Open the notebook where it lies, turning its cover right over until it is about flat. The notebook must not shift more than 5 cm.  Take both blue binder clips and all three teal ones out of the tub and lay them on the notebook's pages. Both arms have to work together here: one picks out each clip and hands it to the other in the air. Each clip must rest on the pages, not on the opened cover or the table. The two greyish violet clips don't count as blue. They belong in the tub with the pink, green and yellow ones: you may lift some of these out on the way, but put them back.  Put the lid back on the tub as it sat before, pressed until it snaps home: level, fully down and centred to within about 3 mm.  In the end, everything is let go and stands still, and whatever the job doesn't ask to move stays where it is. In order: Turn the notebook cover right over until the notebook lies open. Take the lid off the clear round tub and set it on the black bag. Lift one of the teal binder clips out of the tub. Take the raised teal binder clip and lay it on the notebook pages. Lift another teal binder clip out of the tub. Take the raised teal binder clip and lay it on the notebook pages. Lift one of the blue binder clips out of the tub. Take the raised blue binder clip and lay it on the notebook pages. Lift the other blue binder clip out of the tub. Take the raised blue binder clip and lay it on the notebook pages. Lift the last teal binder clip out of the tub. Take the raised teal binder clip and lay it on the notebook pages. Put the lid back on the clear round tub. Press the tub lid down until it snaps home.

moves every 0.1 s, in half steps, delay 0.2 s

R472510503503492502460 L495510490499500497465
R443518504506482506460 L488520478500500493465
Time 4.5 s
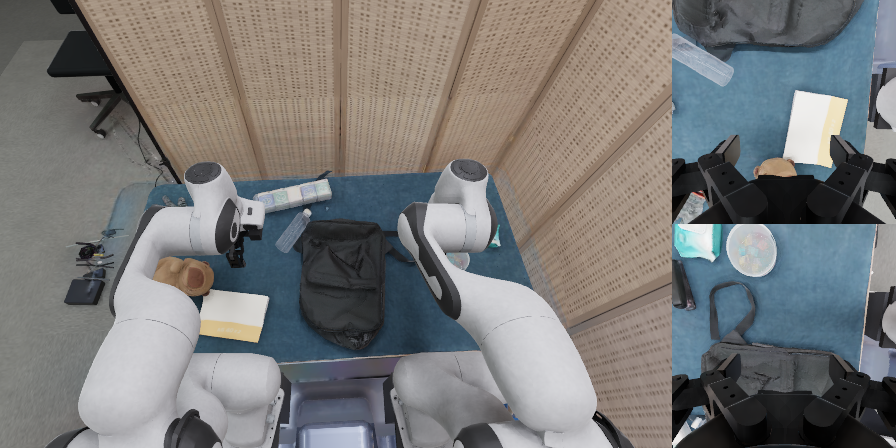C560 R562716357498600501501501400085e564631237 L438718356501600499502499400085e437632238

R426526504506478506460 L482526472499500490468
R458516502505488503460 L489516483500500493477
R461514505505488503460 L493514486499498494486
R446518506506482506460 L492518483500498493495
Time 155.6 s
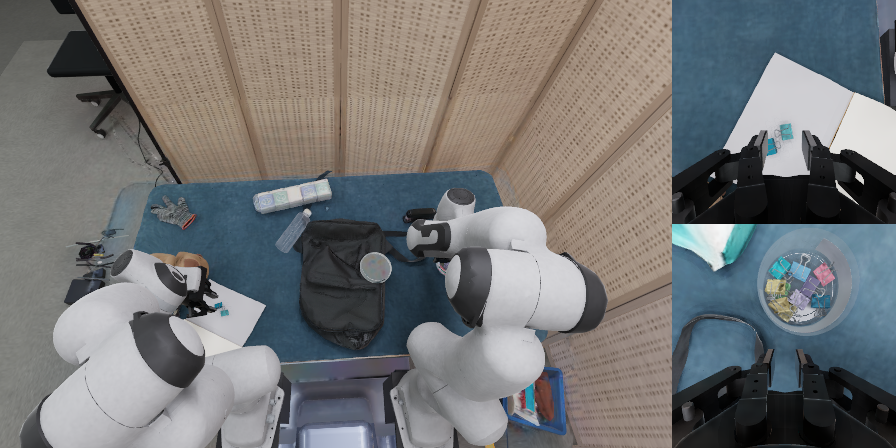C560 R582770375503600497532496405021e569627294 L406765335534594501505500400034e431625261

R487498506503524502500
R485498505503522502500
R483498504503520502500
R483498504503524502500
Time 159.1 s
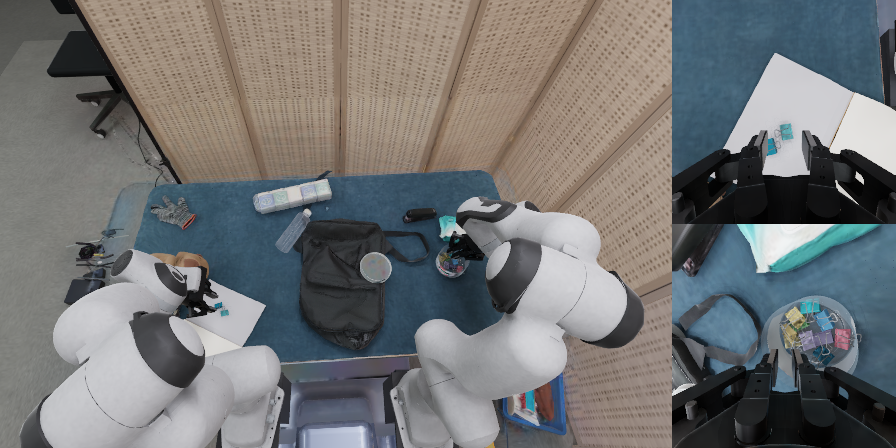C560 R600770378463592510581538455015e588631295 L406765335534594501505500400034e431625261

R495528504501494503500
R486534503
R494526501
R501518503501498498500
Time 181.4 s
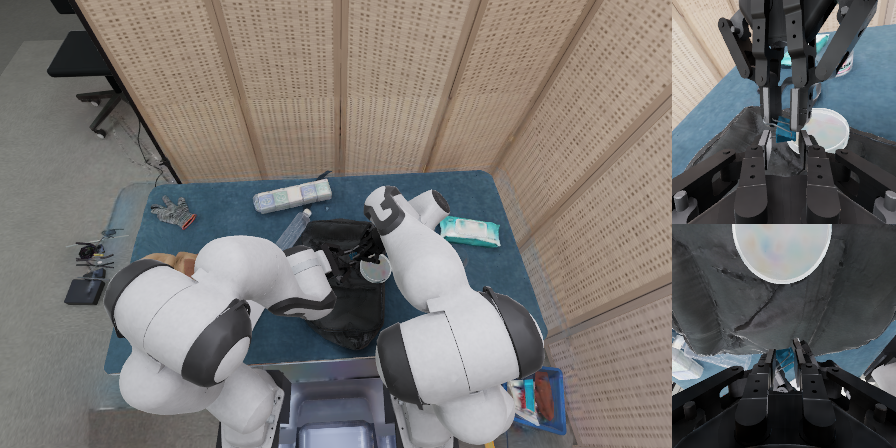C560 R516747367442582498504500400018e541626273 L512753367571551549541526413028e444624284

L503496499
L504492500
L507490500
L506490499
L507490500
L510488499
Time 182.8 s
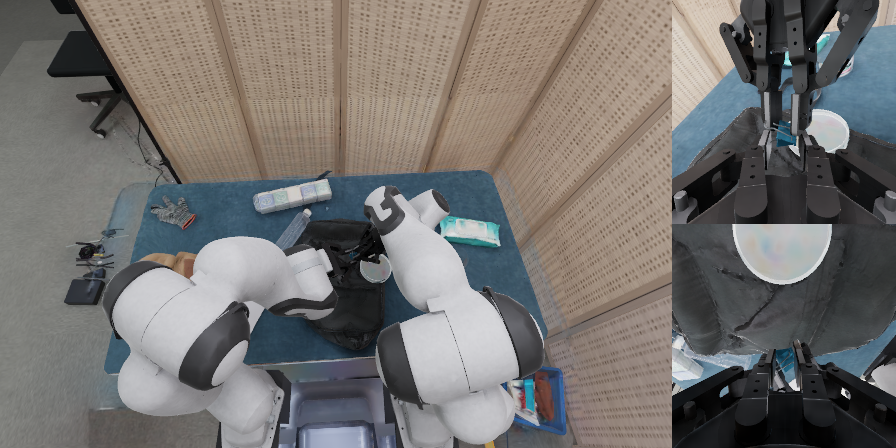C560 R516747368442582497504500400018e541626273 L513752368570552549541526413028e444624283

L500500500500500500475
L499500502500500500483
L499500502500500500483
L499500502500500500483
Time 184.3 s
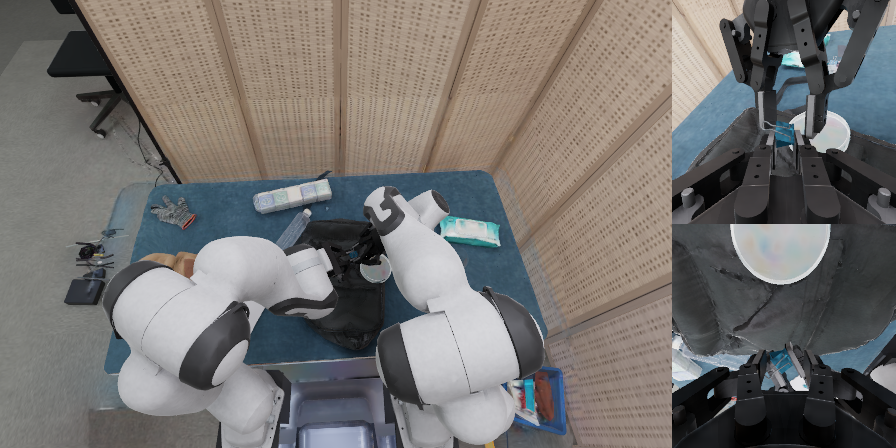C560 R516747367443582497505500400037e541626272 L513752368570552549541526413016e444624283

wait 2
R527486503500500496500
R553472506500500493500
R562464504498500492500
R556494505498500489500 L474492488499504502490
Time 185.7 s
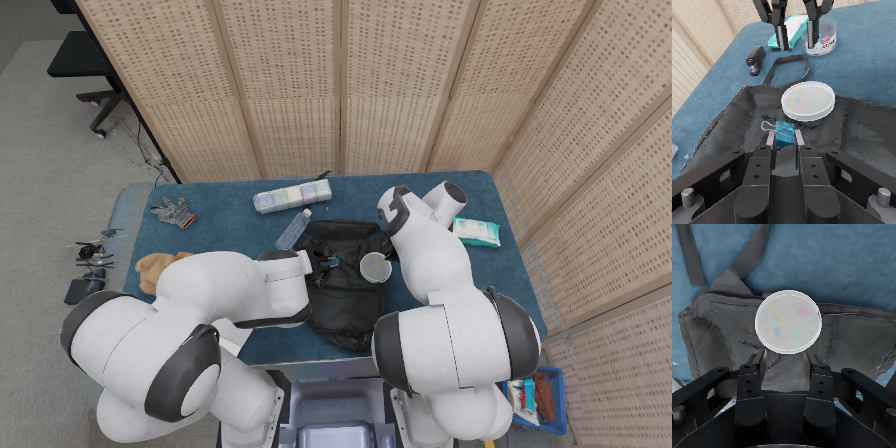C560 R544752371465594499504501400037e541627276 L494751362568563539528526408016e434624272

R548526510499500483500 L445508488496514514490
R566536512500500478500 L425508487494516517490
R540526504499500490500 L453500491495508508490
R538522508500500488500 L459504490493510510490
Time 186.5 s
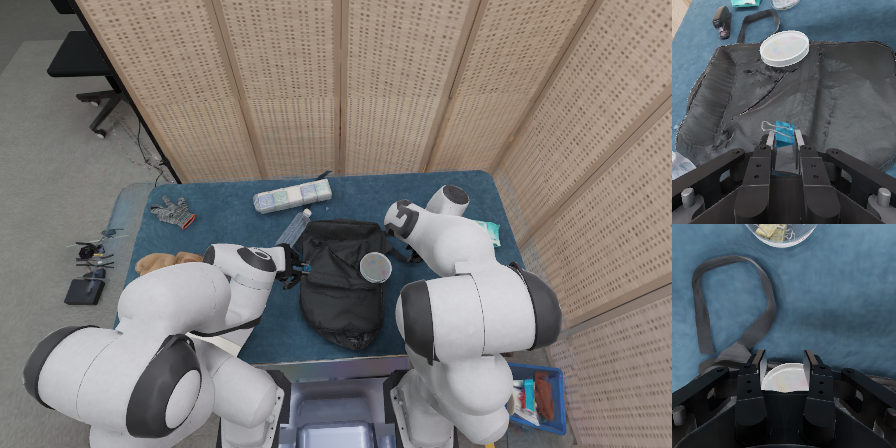C560 R565763374487599499504500400037e552625286 L473754357560577521506522403016e428624264

R548526510499500483500 L446508491496512514490
R563538512500500478500 L425510487492514519490
R540528509501500491500 L453502491495510511490
R513508506 L458500494495510511490
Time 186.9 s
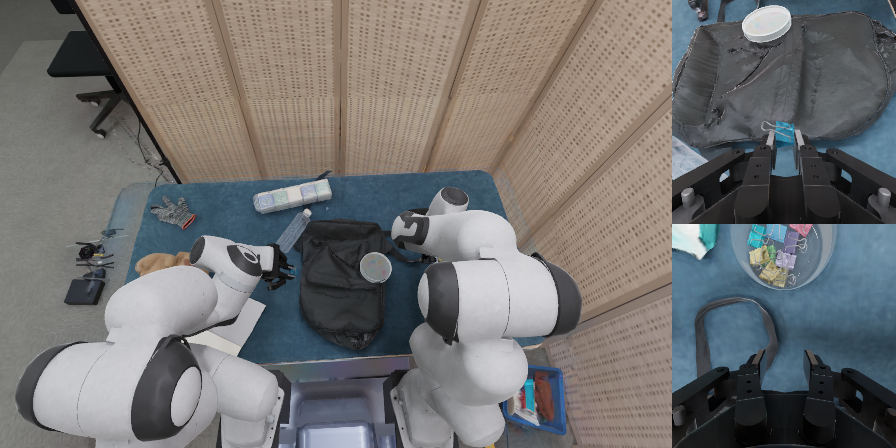C560 R575769376499600499505499400037e561626291 L462756355554583513495519402016e429625262

R496494502 L444506490495514516490
R494496501 L422510488492514519490
L426508490492514516490
L431508489491516518490
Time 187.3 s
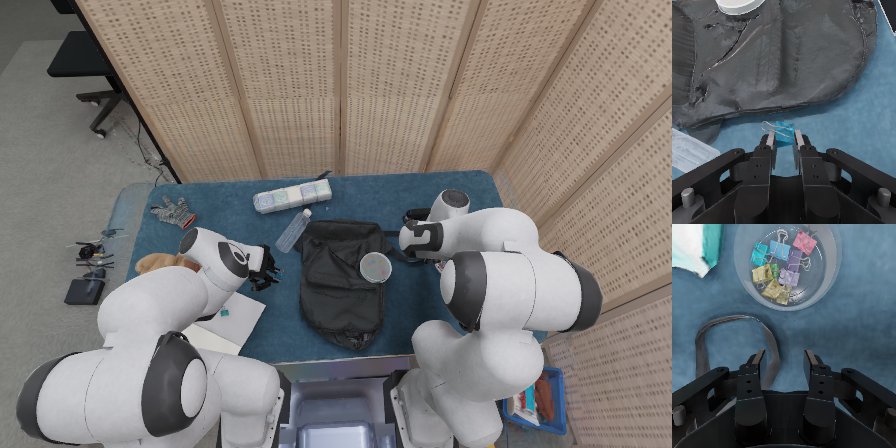C560 R576769377500600500505500400037e568626294 L450757352546588505485514402016e430625261

L428508489492516519490
L427508488492516519490
L427510488494516517490
L427510491492516519490
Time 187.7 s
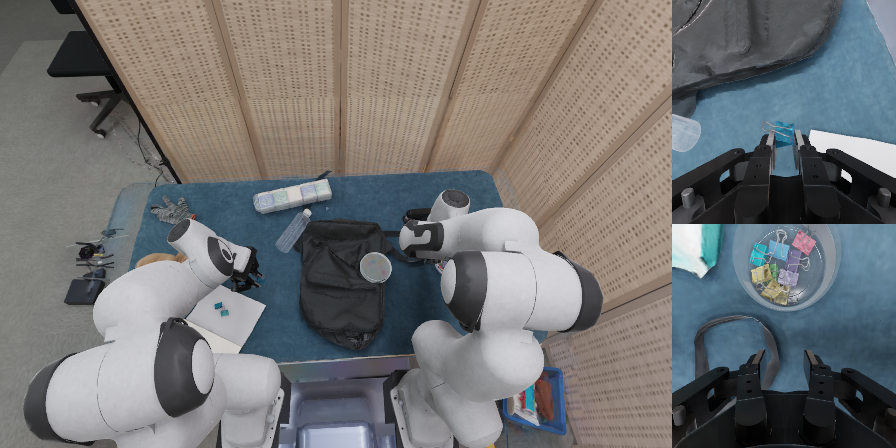C560 R577769376500600500504500400037e568626294 L436760349535594496472506404016e432624264

L429516492492516519490
L431522489491518521490
L442520491494516517490
L452534497497510515490
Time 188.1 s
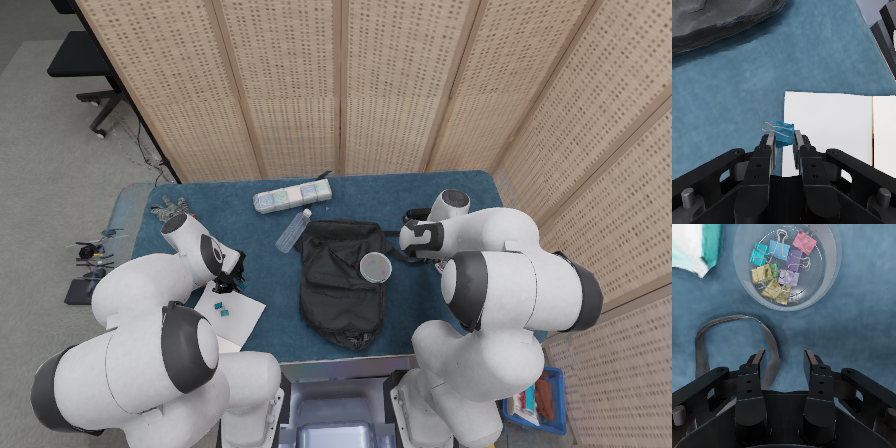C560 R576769377500600500504500400037e568626294 L422763347522597486459496409016e433624270

L459548497498508511490
L460556496499508509490
L474548500500504504490
L487534506
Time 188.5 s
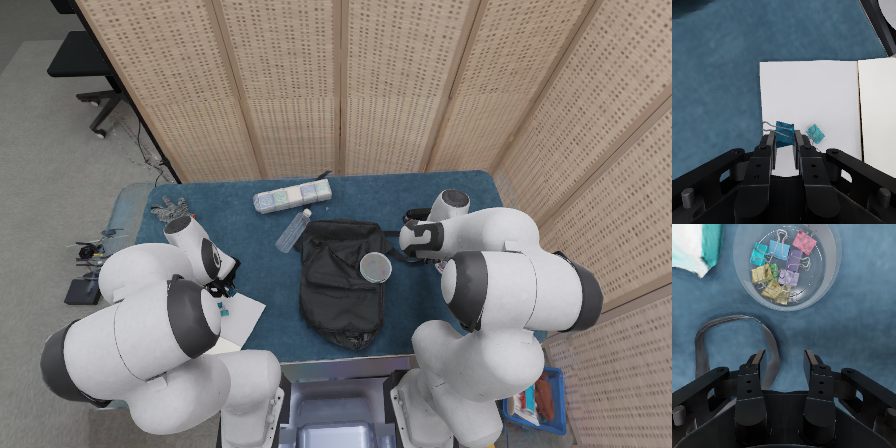C560 R576769377500600500504500400037e568626294 L414773345513598482453490412016e432624280

L495532504
L496528507
L495520504
L497514505
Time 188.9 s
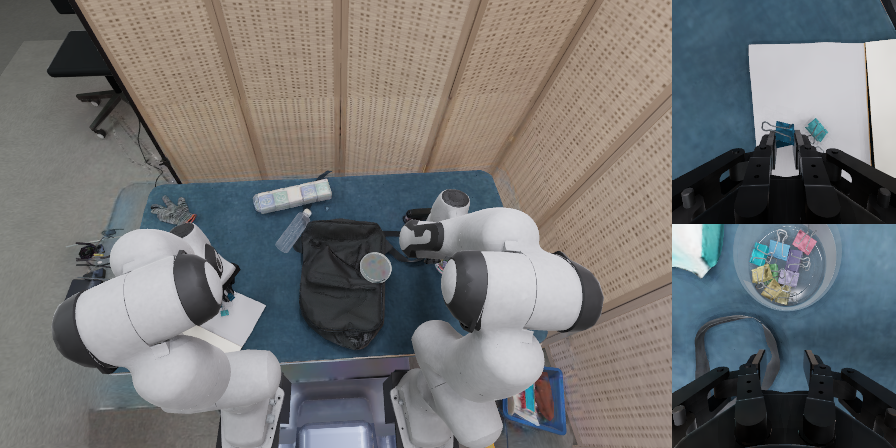C560 R576769377500600500504500400037e568626294 L412780345513598482453490412016e430625290

L497514505
L497514505
L495514504
L497512505
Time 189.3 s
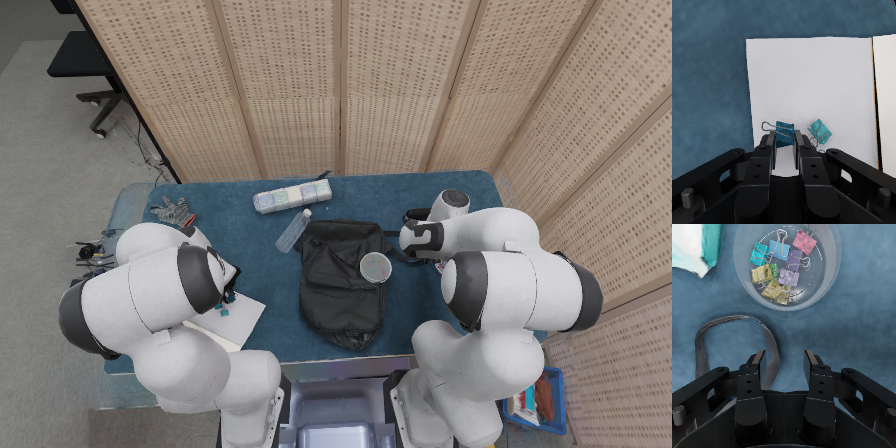C560 R576769377500600500504500400037e568626294 L412783345513598482453490412016e430627294

L497508505
L498504506
L498500506
L498498506
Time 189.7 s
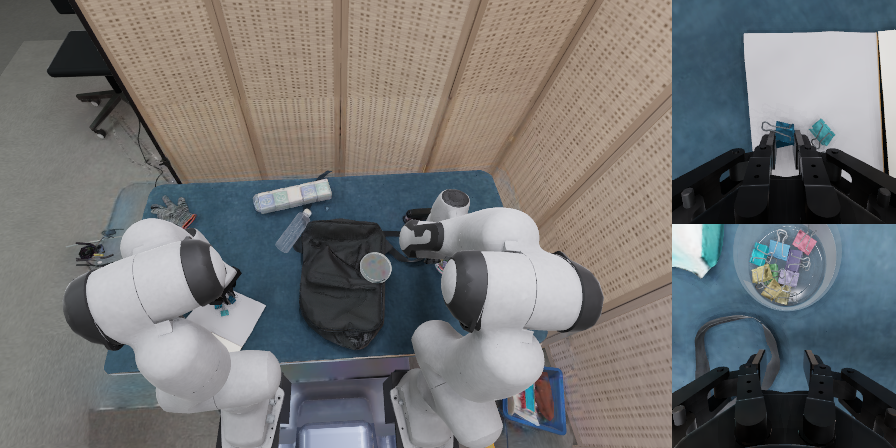C560 R576769377500600500504500400037e568626294 L411785345513598482453490412016e430627297

L498498506
L500498504
hold
hold
hold
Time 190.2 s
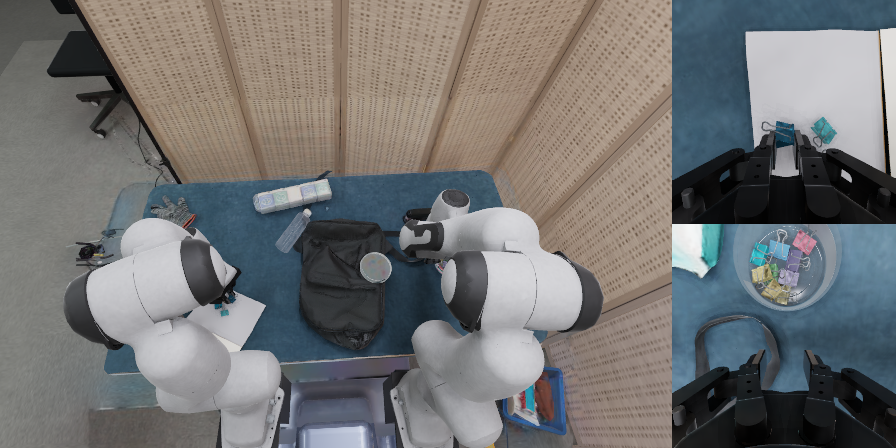C560 R576769377500600500504500400037e568626294 L411785345512598482453490412016e430627297

R530500498497506498475 L500500500502500501518
R560500496493512496475 L500500500502500501518
R565500499492510497479 L500500500500500500518
R559500500494510498488 L500498500500500500510
R559500500493512496500
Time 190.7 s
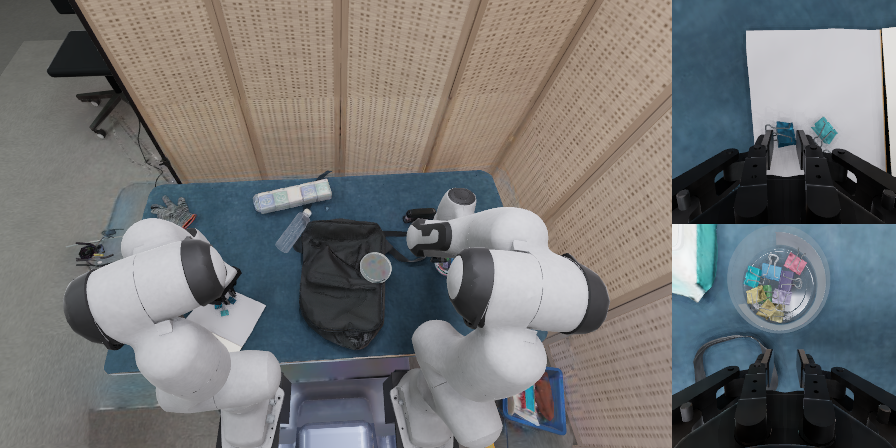C560 R586770376501600496498496400014e572627294 L411785345512598483453491412032e430627297

R557498496493510496500
R553516499494508498500 L498490499
R553530496495510497500 L498480499
R543530497497508498500 L498480499
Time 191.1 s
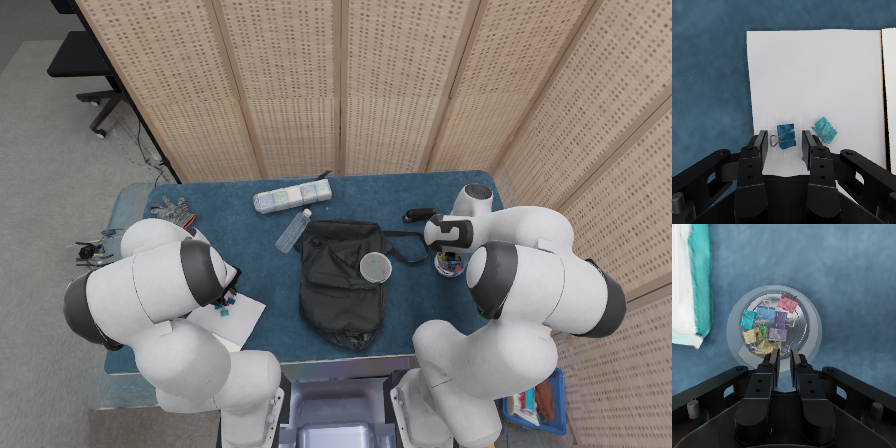C560 R598770375503600491490491401012e581629296 L411784345512598483453491412034e430627295

R518538498 L499468497
R500540500 L499462497
R495548497 L498454499
R504538498 L496466495
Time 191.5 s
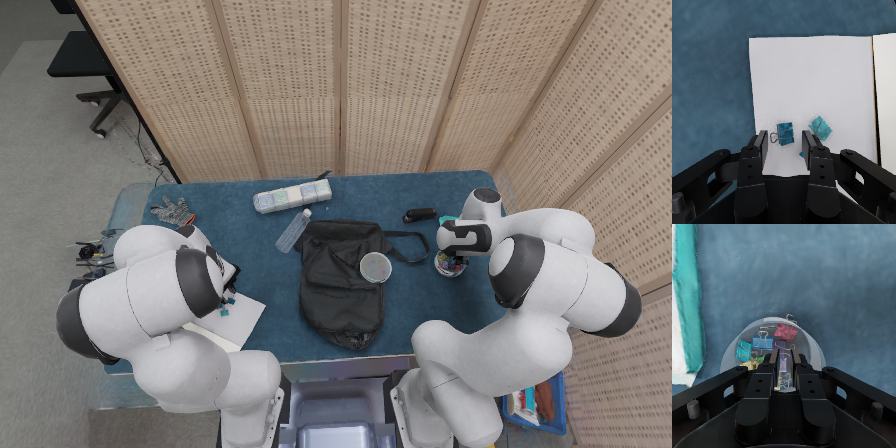C560 R603778374504599489487489401012e590633299 L412778346512598483453491412034e430625289

R508516503 L498486496
R500502504 L498488499
R498496503 L498484499
L498478499
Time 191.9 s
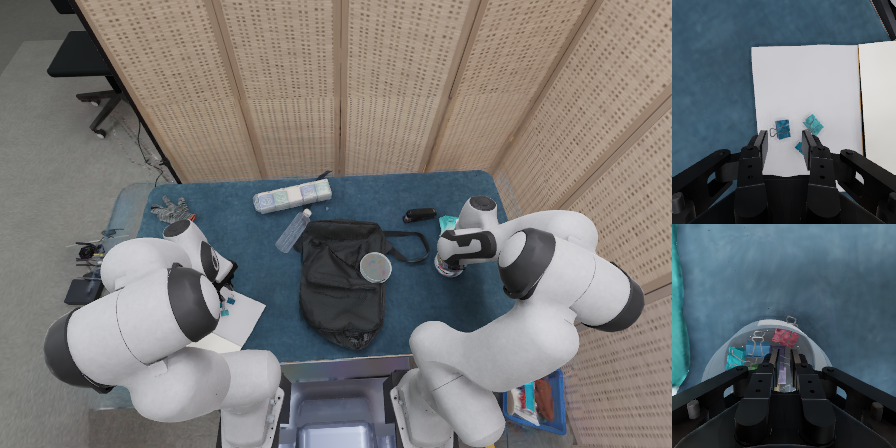C560 R603784374504599489487490401012e595636302 L411773345512598483453491412034e431624281

L498482499
L498486499
L497486501
L497484501
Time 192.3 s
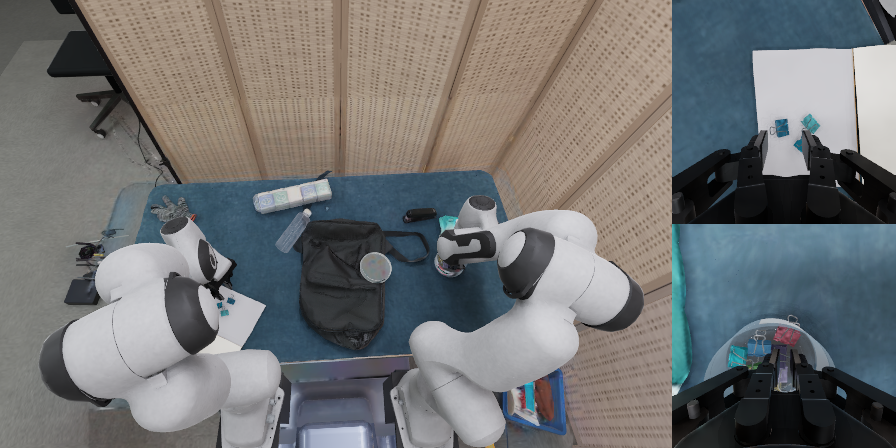C560 R604783374504599489487490401012e594636302 L412769345512598483453491412034e432624277

L497488501
L498496499
hold
hold
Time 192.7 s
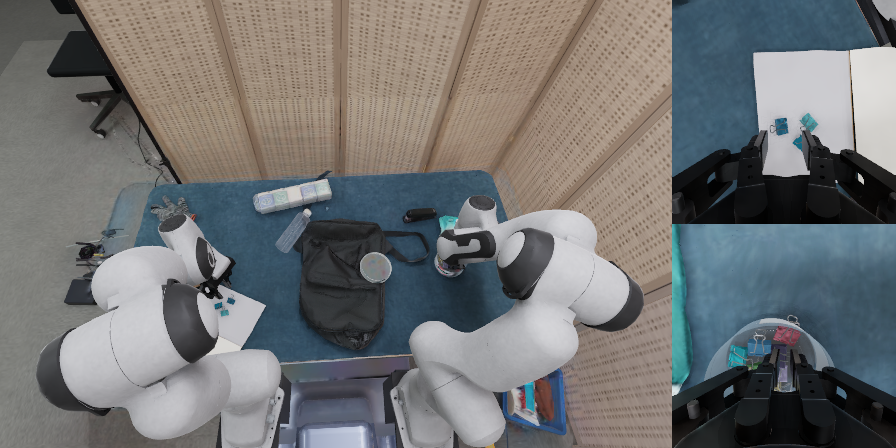C560 R603783374504599489487490401012e594636302 L411767345512598483453491412034e432624275

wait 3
R500504500
R500508500
R500512500
R501514503
R501514503
R502512504
R501510503
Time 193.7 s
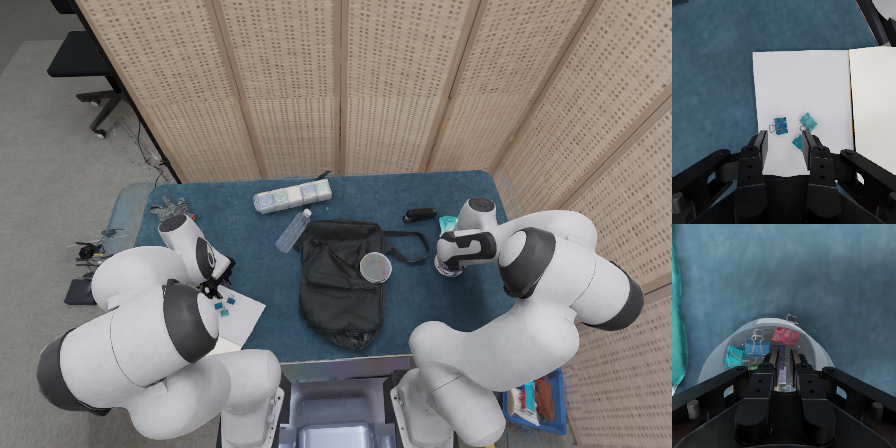C560 R603785373503599490487490401012e595636302 L411767345512598483453491412034e432624275

R500500500
R500500500
hold
hold
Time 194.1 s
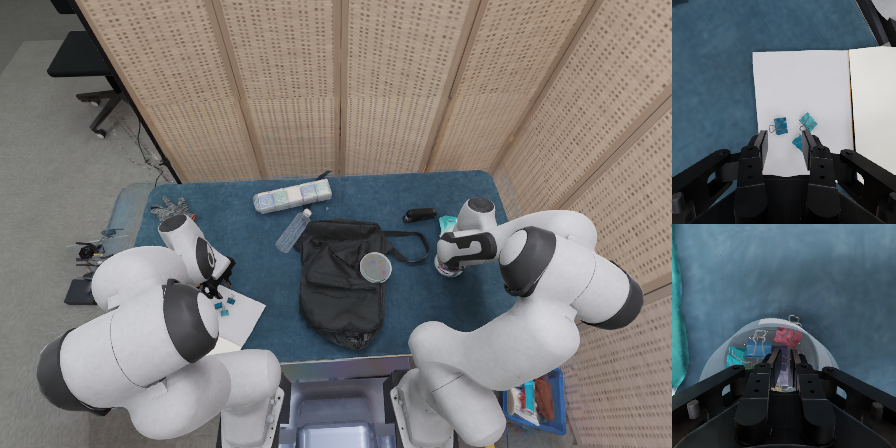C560 R603785374504599490487490401012e596637303 L411767345512598483453491412034e432624275

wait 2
R498502496493510500500
R497504493487522501500
R494502491478520500500
R494504491477516499500
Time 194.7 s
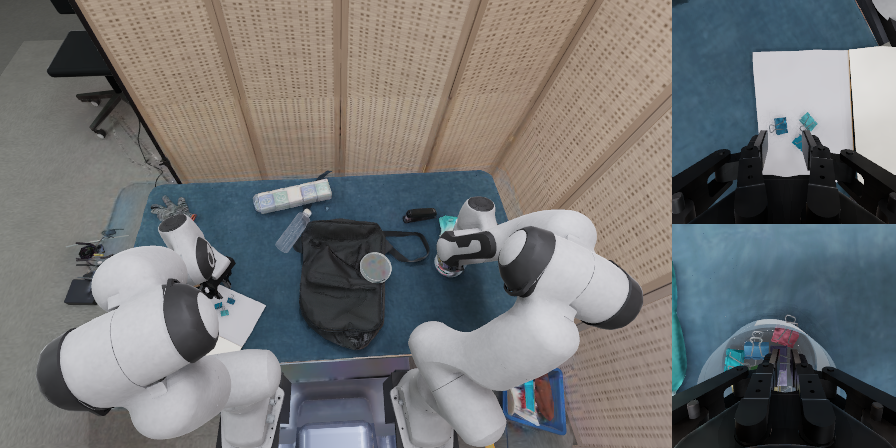C560 R603785373503599485479486403012e596637304 L411767345512598483453491412034e432624275

R493502488472514499500
R496502488472512499500
R498502492484506499500
hold
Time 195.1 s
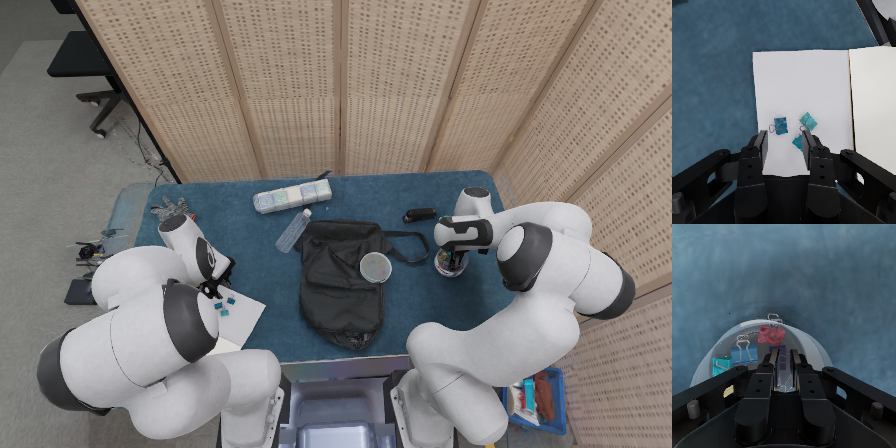C560 R602785370501594466469468410012e597640307 L411767345512598483453491412034e432624275

hold
hold
R500500500
hold
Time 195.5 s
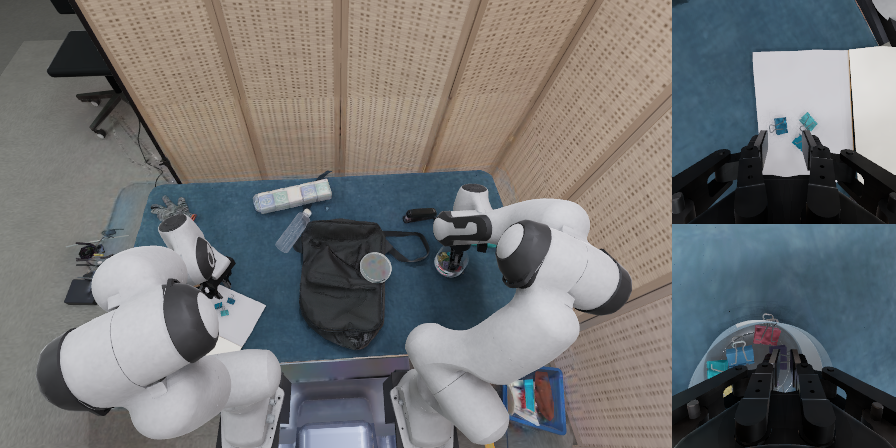C560 R602785370501594465468467411012e597641309 L411767345512598483453491412034e432624275

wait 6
R500482507
R500464514
R500466514504514498500
R501482510509528494500
R502500504514534493500
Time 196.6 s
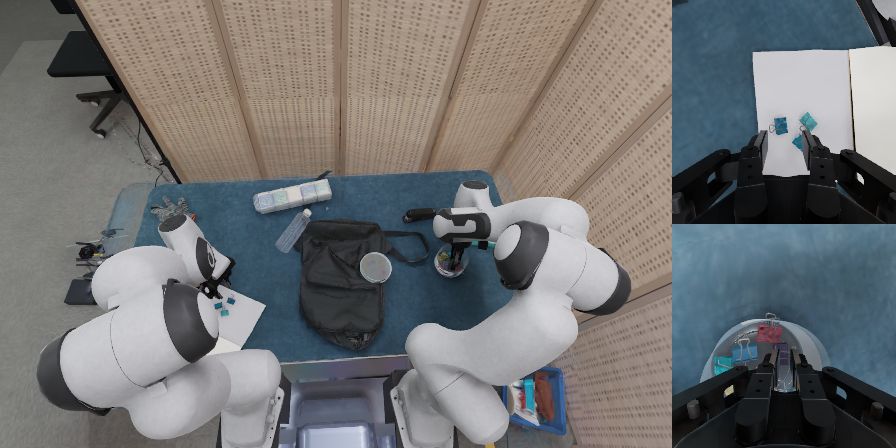C560 R602780373501594466464469412012e595639308 L411767345512598483453491412034e432624275

R502502504514532493500
R502496504513532492500
R501498506511532490500
R503498507513532492500
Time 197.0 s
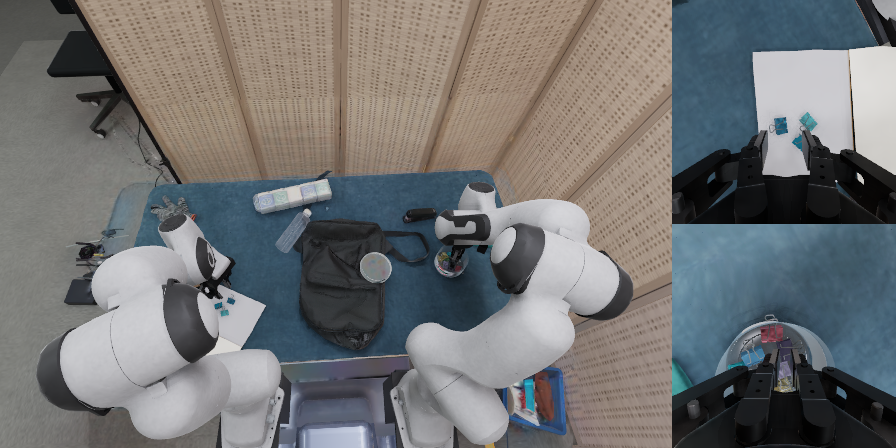C560 R602780374500597476441480422012e592636305 L411767345512598483453491412034e432624275

R503498507513532492500
R504498505513532492500
R502500504513532492500
R501500506513530492500
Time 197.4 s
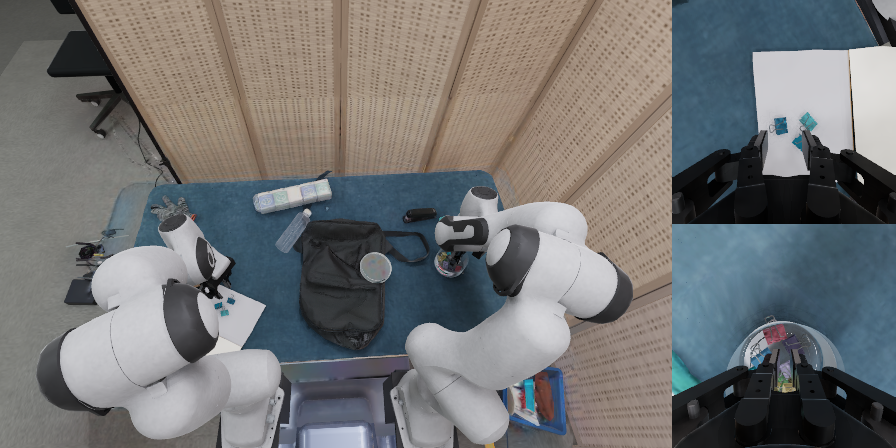C560 R603780375501599485423491437012e589635304 L411767345512598483453491412034e432624275

R504498505511530490500
R505498508511532490500
R505498508513532492500
R506498506514532490500
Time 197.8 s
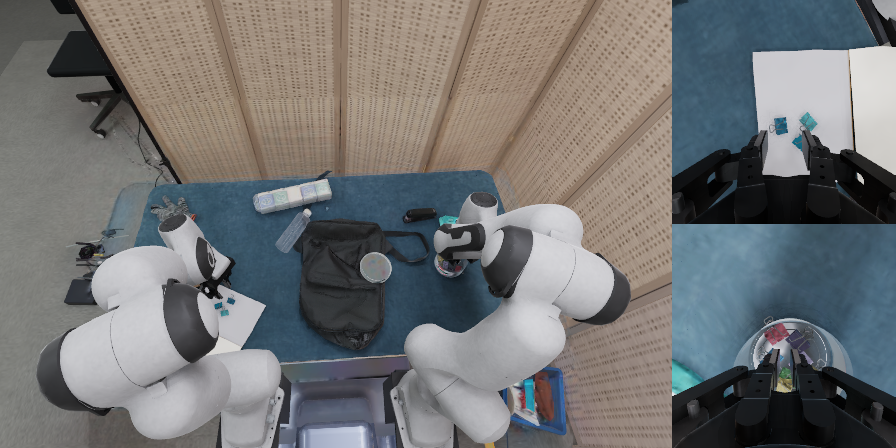C560 R604780376505600493409501457012e587633303 L411767345512598483453491412034e432624275

R505500503512532489500
R503500507512532489500
R505498508511532490500
R508498505513530492500
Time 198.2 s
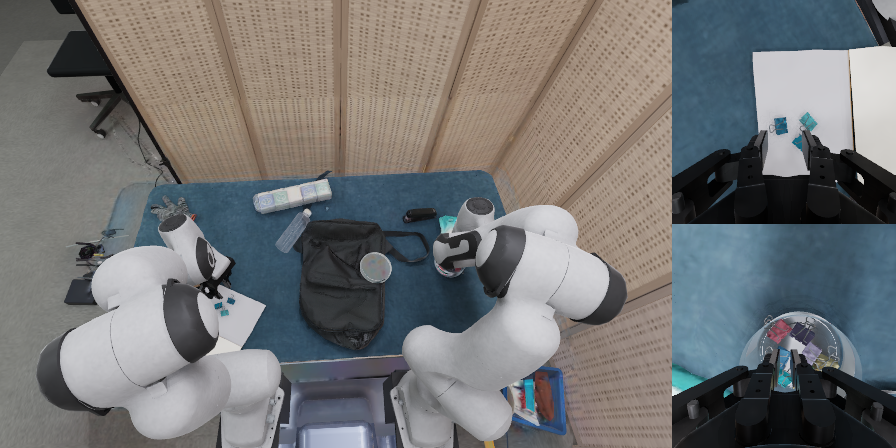C560 R604780377511599500402511482012e584632303 L411767345512598483453491412034e432624275

R507498504513530492500
R504500505512532489500
R506498506512532489500
R505502508508522491500
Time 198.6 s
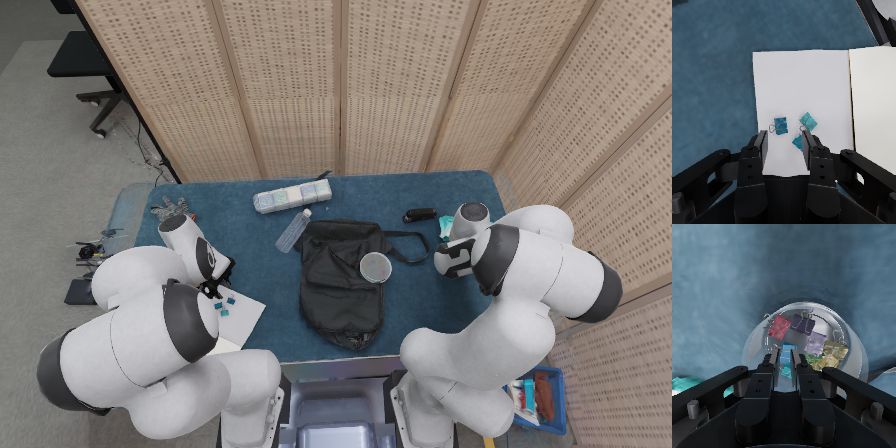C560 R605780378518598506402517507012e582632304 L411767345512598483453491412034e432624275

R508510505505510496500e466504526
R507514504502508497500
R505516503503508499500
R506510502
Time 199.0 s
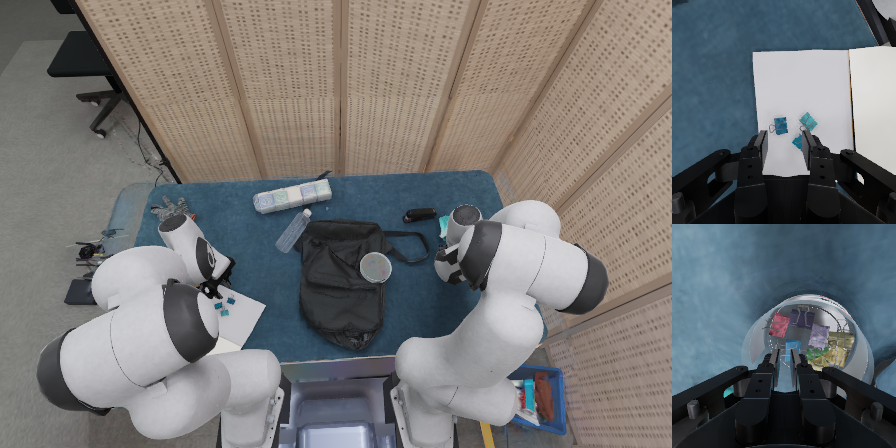C560 R606782379523597508404521519012e577633307 L411767345512598483453491412034e432624275

R506504502e486504510
R504500500e487502506
hold
hold
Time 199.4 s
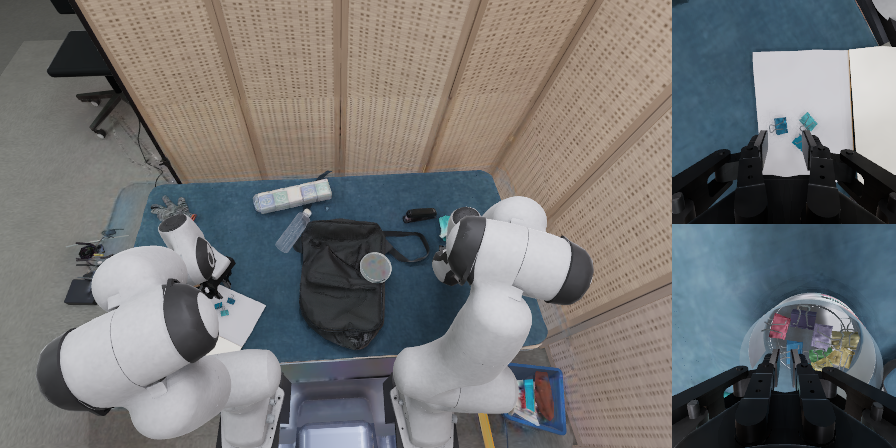C560 R607783379523597509405521521012e574634310 L411767345512598483453491412034e432624275

R504502500
hold
R498500503
hold
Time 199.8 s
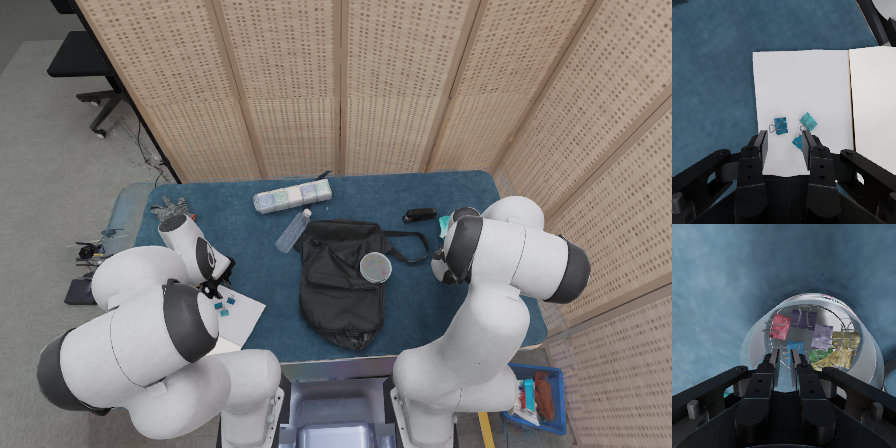C560 R607783379523597508404521521012e573634310 L411767345512598483453491412034e432624275

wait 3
R500504500
R500508500
R500512500
R501510503e481508519
